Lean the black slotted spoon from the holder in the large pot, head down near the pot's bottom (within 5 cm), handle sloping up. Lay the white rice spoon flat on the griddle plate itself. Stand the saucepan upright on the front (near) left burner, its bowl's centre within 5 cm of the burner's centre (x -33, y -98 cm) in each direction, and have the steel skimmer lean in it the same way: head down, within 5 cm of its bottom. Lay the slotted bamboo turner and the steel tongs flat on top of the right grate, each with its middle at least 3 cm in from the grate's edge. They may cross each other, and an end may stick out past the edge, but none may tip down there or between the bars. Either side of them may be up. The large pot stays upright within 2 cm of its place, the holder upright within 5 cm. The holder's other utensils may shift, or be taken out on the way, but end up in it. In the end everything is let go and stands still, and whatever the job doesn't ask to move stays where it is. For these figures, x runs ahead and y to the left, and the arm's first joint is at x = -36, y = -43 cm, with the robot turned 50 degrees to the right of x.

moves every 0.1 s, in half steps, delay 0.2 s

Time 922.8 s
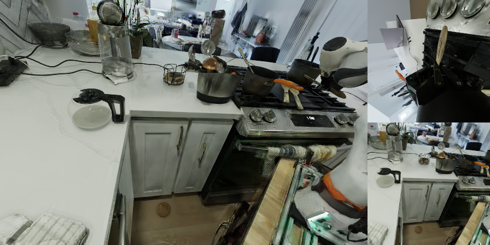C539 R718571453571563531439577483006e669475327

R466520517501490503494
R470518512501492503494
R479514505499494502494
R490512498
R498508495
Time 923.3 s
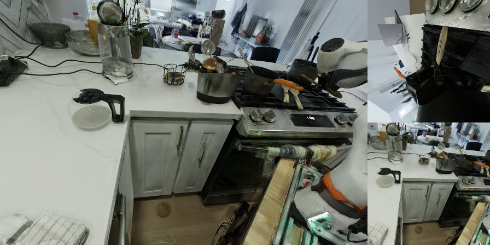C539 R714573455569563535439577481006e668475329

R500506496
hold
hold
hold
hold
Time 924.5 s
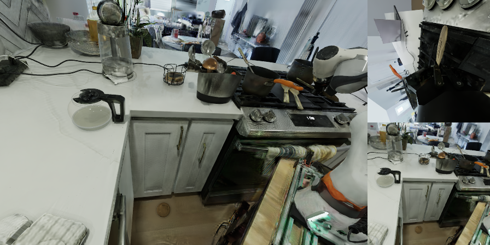C539 R715580456570562536442578477006e671477332

R503524514
R503512514
R504506512
R503504510
R501506509
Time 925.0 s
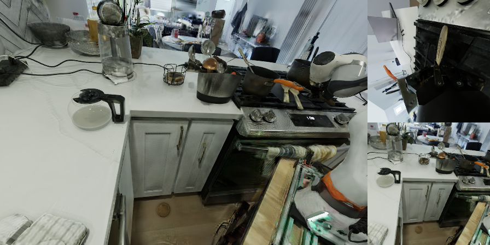C539 R715585456569563536442578476006e676480334

R502506507
R500504504
hold
hold
hold
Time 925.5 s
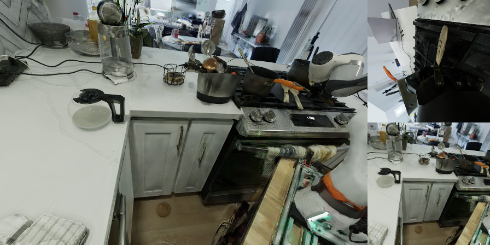C539 R715586458569563535440577477006e679482334

R501496498
R501496498
R499496497
hold
hold
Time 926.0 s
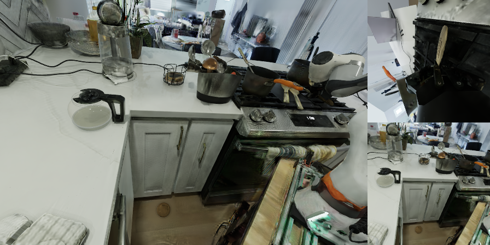C539 R715586458568564535441577477006e680482334

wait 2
R501498496
R501498496
R501498496
R501498496
R501498496
R501498496
R501500496
R500502496
R500502496
R500504496
R500504496499502502514
R499502497499502502514
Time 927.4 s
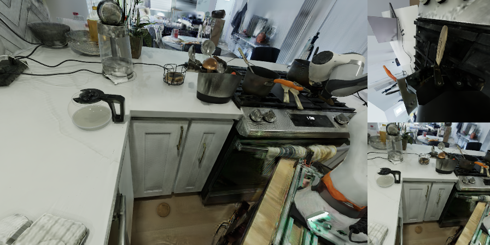C539 R715586458569563536441577476006e679482334

R498502499499502502513
hold
hold
hold
hold
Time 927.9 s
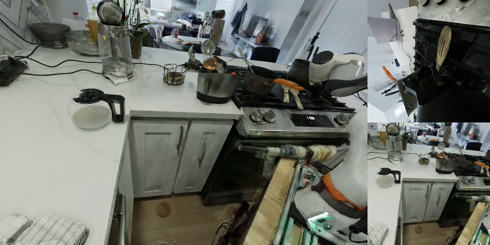C539 R715586457569564535441577477020e679481334

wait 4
R487486495
R473474487
R454450476
R439432463501496498500
R439418463498492499500
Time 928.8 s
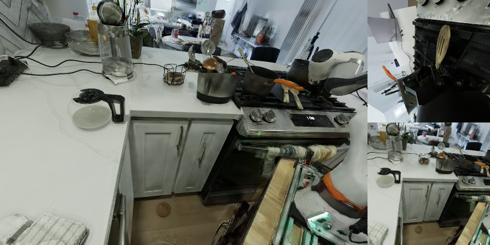C539 R712584457568565535439576477020e677480333

R453430467496490499500
R454422469493488502500e470478428
R444406478490482509500e539504410
R433376485492478516500
R424354486493474523500
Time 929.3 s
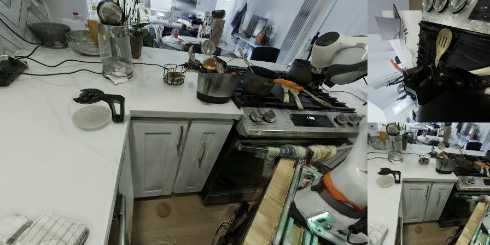C539 R700569453567565536440576473020e663473324

R418342485494472528500
R405352478493468529500
R392364473492466531500
R375390469490464531500
R363410466488464530500e550528470
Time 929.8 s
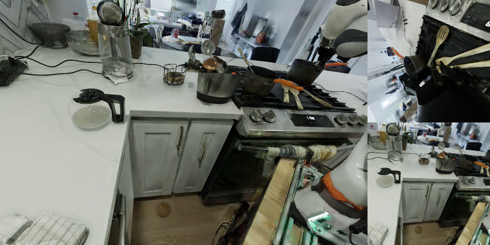C539 R680543451551576540438565456020e674476311

R350438466488464530500e539522487
R343456467487464527500
R343470467487464527500
R343478467487464527500
R346480466487464527500
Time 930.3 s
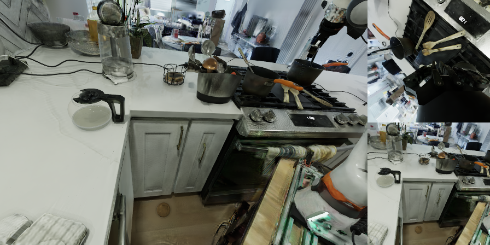C539 R653532445529586542440550438020e680479307

R346480466487464527500
R346480466487466527500
R345478468487466527500
R347478469487466527500
R346478472487466529500e490498548
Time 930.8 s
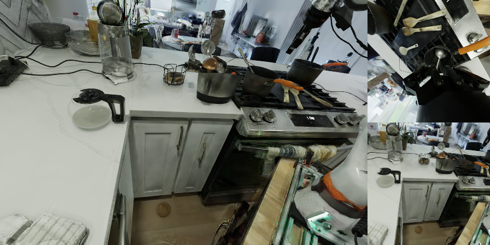C539 R617532437502593536451532419020e682480313

R346486477487468527500e480494552
R347494486490470526500
R345512496493474523500
R345528500495478519500
R350548504499486514500
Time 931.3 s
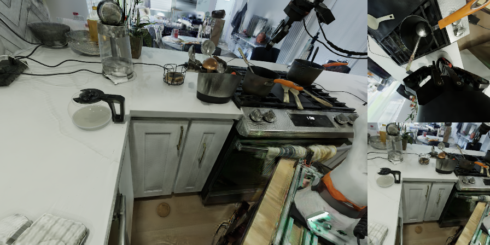C539 R588531428482595524465517408020e680479321

R357562509500490511500
R373566511501496509500
R390566513502498507500e407472524
R418552518502500505500e420478514
R440538522505502504500
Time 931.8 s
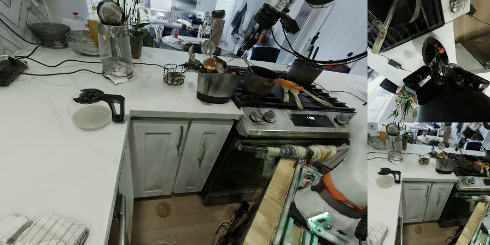C539 R560542423472594517475510404020e669476331

R466518526505502504500
R485504527505502504500
R496494526505502504500
R501488526504502506500
R499488525504502506500
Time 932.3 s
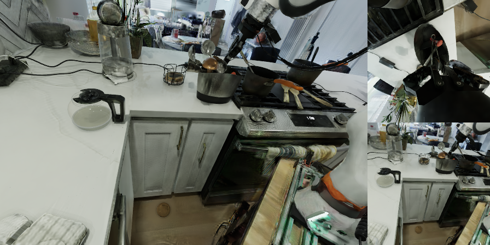C539 R550550422472595516476509403020e658473332

R499488523504502506500
R499490519505502504500
R498492512
R498496506
hold
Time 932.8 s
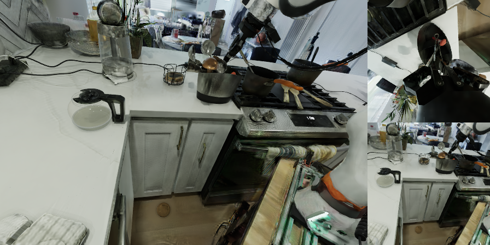C539 R551549425470594518475510404020e658473333

hold
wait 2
R495518502503500499494
R489536506504498500494
R481558510
R479576511
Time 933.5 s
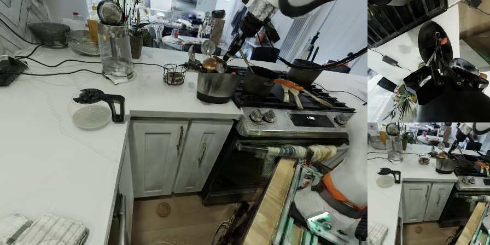C539 R550549425469593519475511404016e658473333

R479572509
R482562508
R485548505
R490540505
R493528502
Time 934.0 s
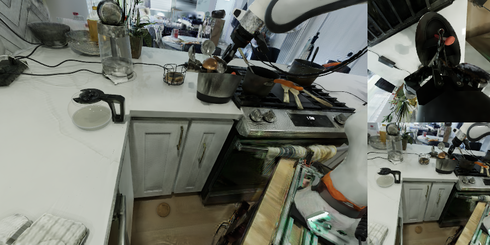C539 R546559428469593520476513404014e651472335

R498520499
R499514497
R500510496
R500510496
R500508494
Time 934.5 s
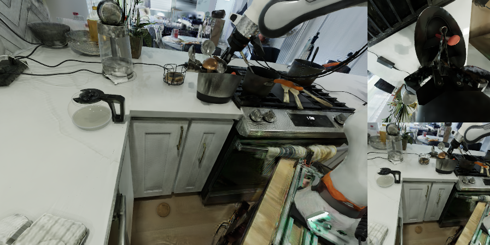C539 R545562429470593521476514404014e647472335

R500508494
R500506496
R501504498
hold
hold
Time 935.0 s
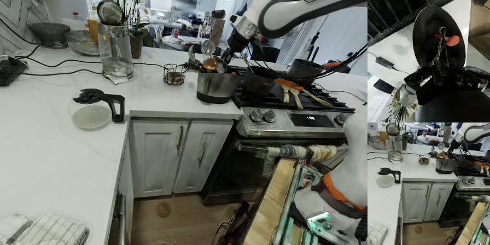C539 R545563428469593520476512404014e647472335

hold
hold
R502500501502500501486
R502500501502500501486
R502500501501500498489
hold
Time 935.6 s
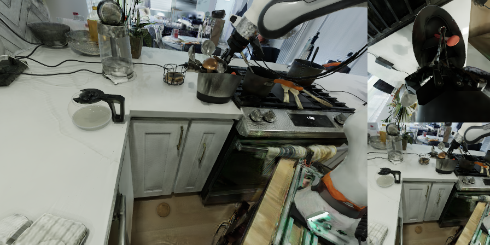C539 R545563428469593520476513404007e647472334

hold
hold
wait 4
R506492500500500494496
R508484501501500487496
R510476502501498481496
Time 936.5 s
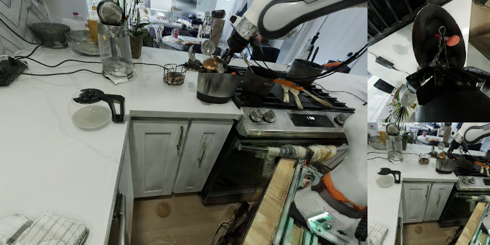C539 R545563428469593520476513404003e646472334

R509468504500500478496
R509464505500500478496
R509462505501500477496
R526458506501500481496
R540454507501500486496
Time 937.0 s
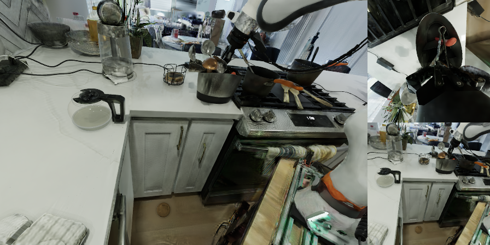C539 R547560428480596519479515403003e644471333

R558450505501500492497
R568448503
R566426496
R560408489497500507497
R559378486497502507497
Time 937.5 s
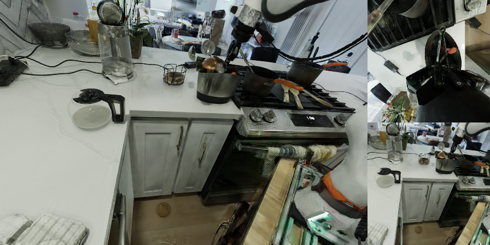C539 R556555430489597521483519403003e646471332

R562360485499506508497
R569372493498516510496
R576392497498524510496
R586430505500538511497
R592458512501548509497e553510469
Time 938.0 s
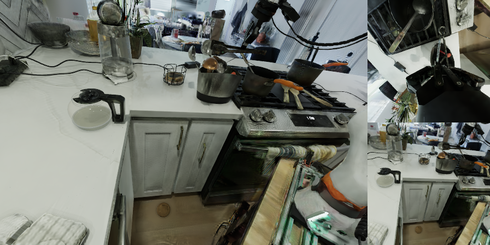C539 R568535430488597521479518404003e660473330

R603480516500560511497e547508462
R611492519500566511496
R617498520502572511497
R619500520502574511497
R619498520503574514497
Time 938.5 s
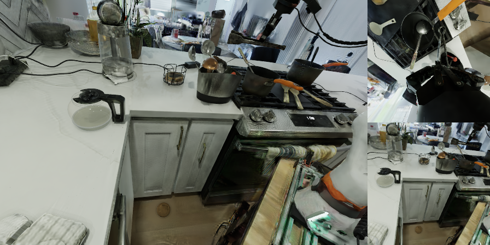C539 R587528435492597525449517416003e667474324

R617498520503574514497
R617498520503574514497
R617498520503574514496
R619502520504574512497
R621504521504574512497
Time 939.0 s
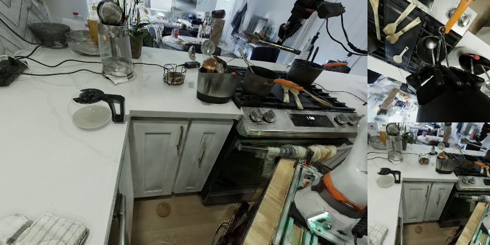C539 R612529441499596528415514448003e670474317

R624510522504576512497
R627516526505576510497e488496480
R631522527505576510496e479492488
R633526532505576508497
R634532535506576511497
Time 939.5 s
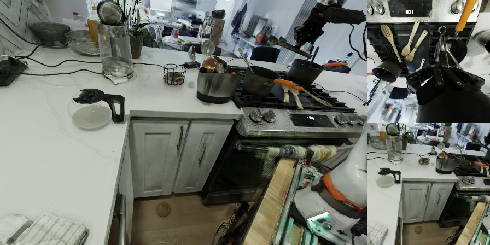C539 R637531445506596527401509492003e670474313

R636534538506576511497
R638536536506576511497
R640534537506578511497
R643536541506578511497
R647536542505578510497
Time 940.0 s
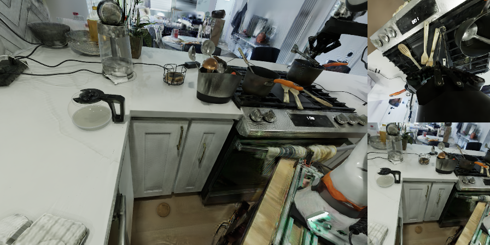C539 R665538448514596523408504538003e666472313

R651544548505574508497
R655550554505572504497
R653562564504564500497
R653566575502554494497
R654578585501542486497
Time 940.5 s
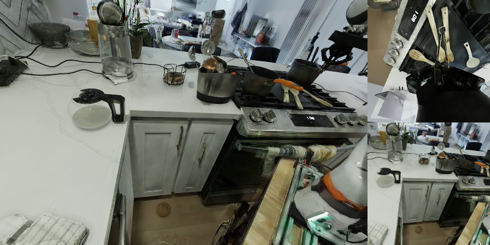C539 R693549452512598517434495575003e655472325

R657604589495532481497
R636620585492520482497
R616612582494512487497
R586576572499504491497
R561540564504500495497
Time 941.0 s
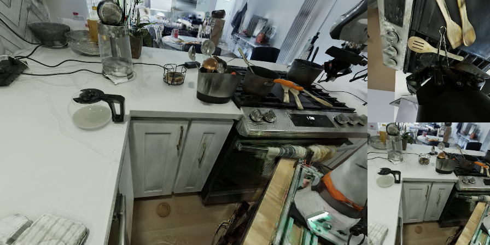C539 R717567462516598514454495588003e636481356

R534502552506498496497
R516478543509498499497
R502468533509498499497
R497466529508498501497
R495468524508500501497
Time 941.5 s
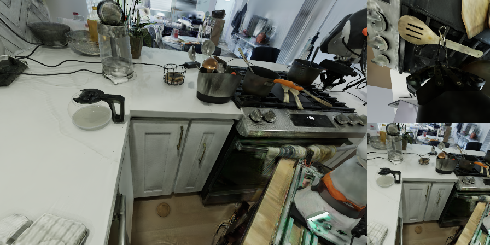C539 R728579468520597511455500589003e638492370

R496472522508500501497
R496476516506500502497
R497484507
R497490501
R496496499
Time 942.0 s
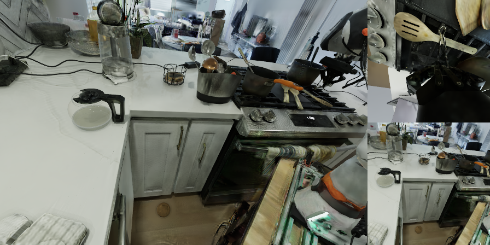C539 R728575471520597514454497589003e639492370

R495500496
R493500495
R495500496
R494498498
R496498499
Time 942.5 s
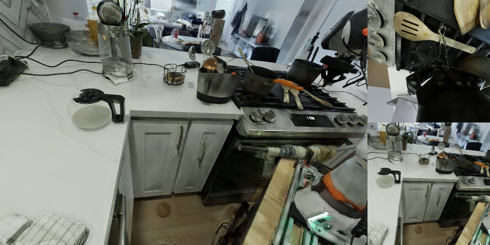C539 R728575471520597514455497589003e639492370

R496498499
hold
hold
hold
hold
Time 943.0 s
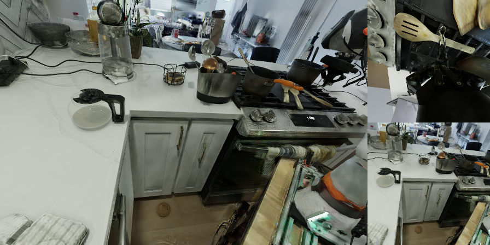C539 R727574471519597514455496589003e639492370

hold
R503522499
R503542499501498498497
R504560500
R509568504
R513562505
R517554507502500494497
R518536509503500493497
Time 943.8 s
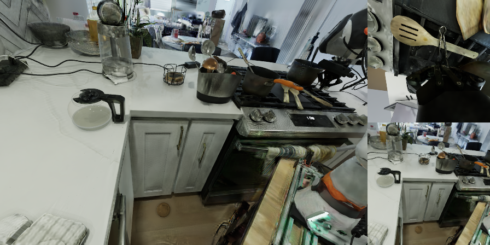C539 R725581470517598513454496589003e639493370

R520522510503500493497
R519514512503500493497
R518510509503500493497
R518510509503500493497
R518510509503500493497
